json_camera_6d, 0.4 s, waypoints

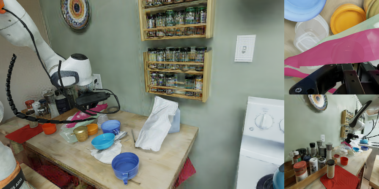R -301 102 949, -9 78 62, -87 24 -42, 10. Camera 527, -8 -93 -35
{"arm": {"position": [-0.301, 0.102, 0.949], "rotation": [0.478, 0.581, -0.659, -0.874, 0.240, -0.422], "gripper": 0.010}}

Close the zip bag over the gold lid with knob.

{"arm": {"position": [-0.299, 0.135, 0.958], "rotation": [0.481, 0.579, -0.659, -0.871, 0.229, -0.434], "gripper": 0.000}}
